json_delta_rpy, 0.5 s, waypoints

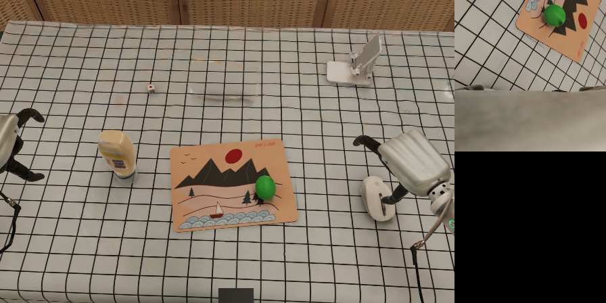R 371 -246 142, 15 48 -87, 79 47 39, 104, tips -21 72 137, -29 161 139, -36 80 97, -44 81 71, -62 81 66. L 372 364 186, 37 -40 -84, 93 9 36, 93, tips 4 74 139, 17 153 146, 22 76 85, 36 80 71, 53 80 66. Camera -23 2 845, 52 3 -85, 4 -100 -1

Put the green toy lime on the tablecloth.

{"right": {"position": {"x": 4.8, "y": 51.3, "z": -14.4}, "rotation": {"roll": -8.1, "pitch": 1.8, "yaw": 11.0}}, "left": {"position": {"x": -24.0, "y": 40.1, "z": -5.4}, "rotation": {"roll": -0.1, "pitch": -9.9, "yaw": 3.4}, "grip": 1.00, "thumb": {"thumb_x": 0.1, "thumb_y": -0.9, "thumb_z": 0.5}, "index": {"index_x": -0.2, "index_y": 1.8, "index_z": -0.4}}}
